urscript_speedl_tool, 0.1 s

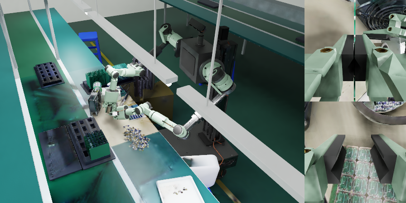R -337 1230 1672, -23 97 4, 95 22 22, 27. L -300 1200 1589, -64 52 57, -12 -80 59, 1. Camera 1282, 0 56 83, 100 0 0

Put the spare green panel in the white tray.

speedl(in_tool([0.001, -0.006, -0.048, 0.00, 0.00, 0.00]), a=5) # right
rq_move(163) # right
speedl(in_tool([0.012, 0.011, -0.012, 0.00, 0.00, 0.00]), a=5) # left
rq_move(255) # left
